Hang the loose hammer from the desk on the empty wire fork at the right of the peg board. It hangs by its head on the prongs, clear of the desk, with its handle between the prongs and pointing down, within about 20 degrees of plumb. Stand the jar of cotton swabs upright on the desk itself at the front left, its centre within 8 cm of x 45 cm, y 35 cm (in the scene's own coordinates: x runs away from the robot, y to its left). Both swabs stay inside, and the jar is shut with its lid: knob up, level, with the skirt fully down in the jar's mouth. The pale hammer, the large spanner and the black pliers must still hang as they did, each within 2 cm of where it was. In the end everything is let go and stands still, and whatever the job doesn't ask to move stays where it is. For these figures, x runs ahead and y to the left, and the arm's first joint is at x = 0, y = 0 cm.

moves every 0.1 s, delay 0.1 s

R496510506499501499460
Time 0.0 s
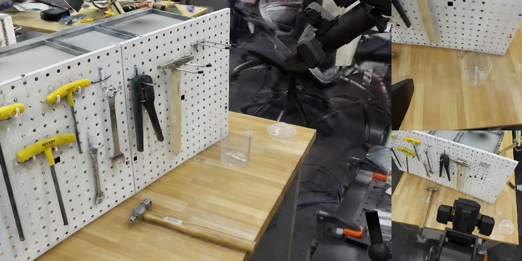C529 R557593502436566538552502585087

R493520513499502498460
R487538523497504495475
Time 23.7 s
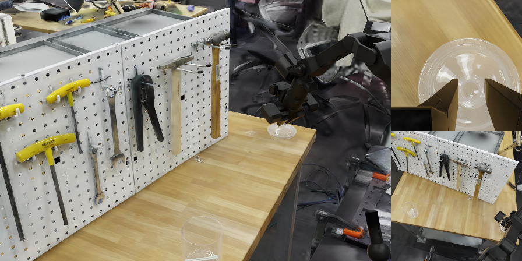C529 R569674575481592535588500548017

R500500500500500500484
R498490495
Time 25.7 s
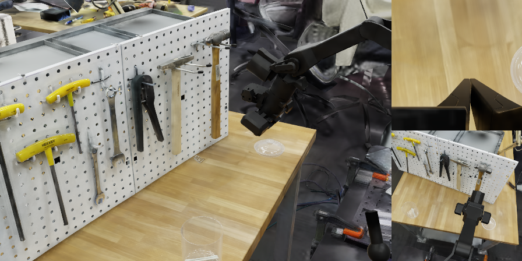C529 R541652520468592523558499582000

hold
hold
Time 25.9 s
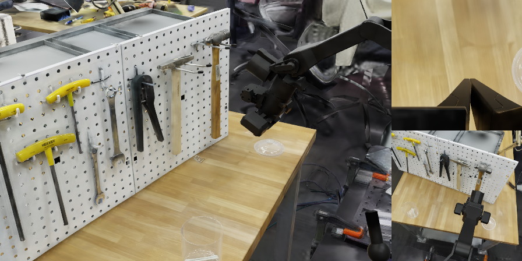C529 R541652520468592523558499582000

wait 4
R500500500500500500540
R500500500500500500540
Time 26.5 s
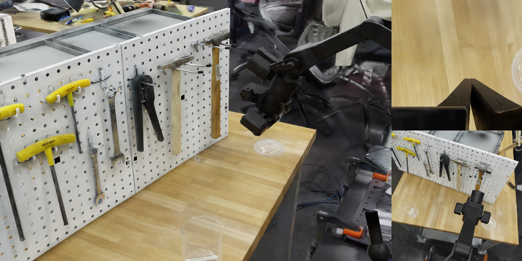C529 R541652520468592523558499582008

R500500500500500500538
R500500500500500500516
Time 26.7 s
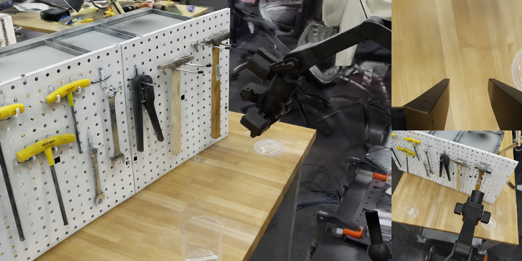C529 R541652520468592523558499582047

hold
hold
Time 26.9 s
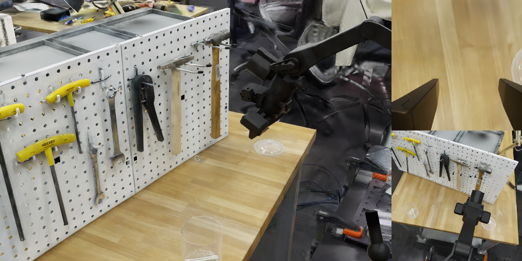C529 R541652520468592523558499582047

hold
R506506510500503500500
R513511520500506500500
R524519536500510500500
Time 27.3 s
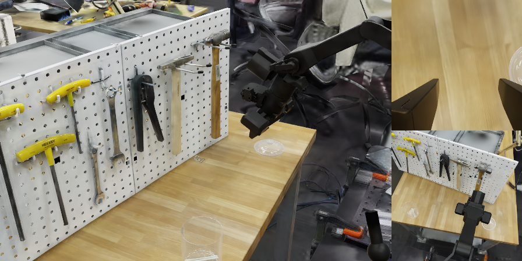C529 R543654524469592525561499579047

R530525546500513500500
R531527549499514500500
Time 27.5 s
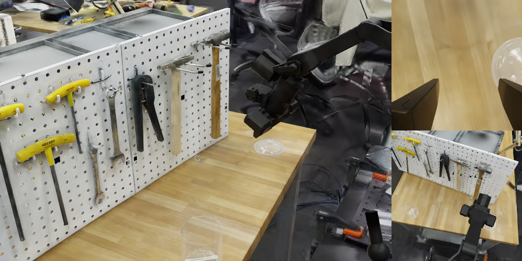C529 R549658533471592528568499574047

R528527545499512500500
R515528531500507500500
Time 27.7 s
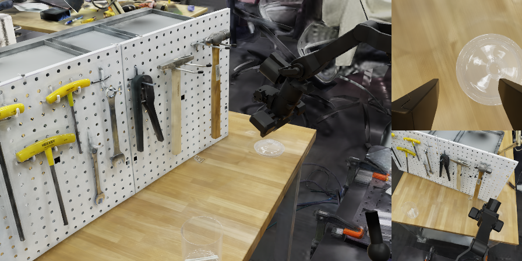C529 R554664542474592529574500567047

R505530520500503500500
R498524509
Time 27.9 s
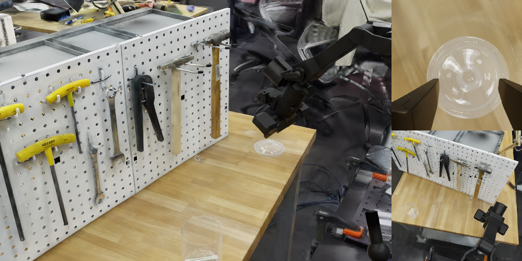C529 R555670547474592530576500565047

R498517505
R498508502
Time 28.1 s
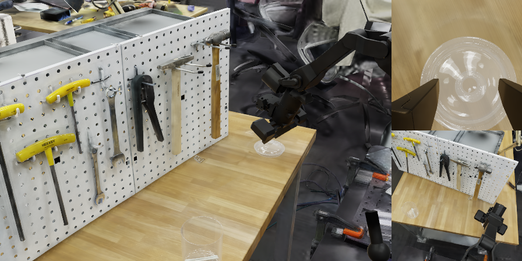C529 R555674548474592530576500565047

R499503500
hold
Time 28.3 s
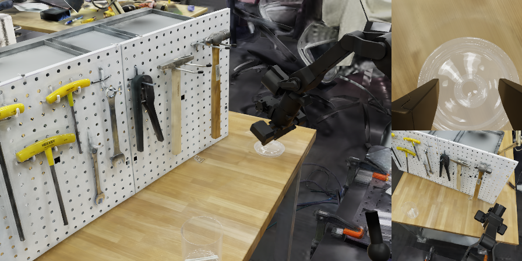C529 R555674548474592530576500565047

hold
hold
R500500500500500500460
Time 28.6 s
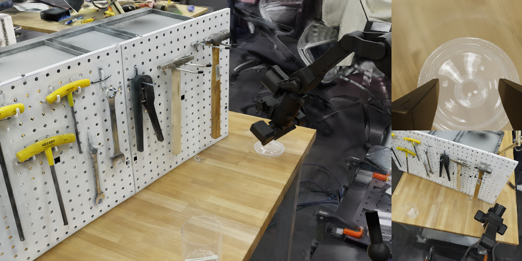C529 R555674548474592530576500565047

R500501500500501500460
R500500500500500500469
